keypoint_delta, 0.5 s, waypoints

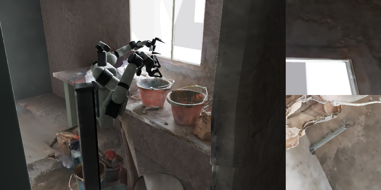R 101 385 1473, 69 63 35, -6 -43 90, 89. L 155 339 2025, 89 26 -37, -30 95 -6, 89. Camera 827, 0 34 94, 100 0 0

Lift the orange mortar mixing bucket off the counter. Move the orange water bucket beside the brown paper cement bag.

L568581467481520502508532520
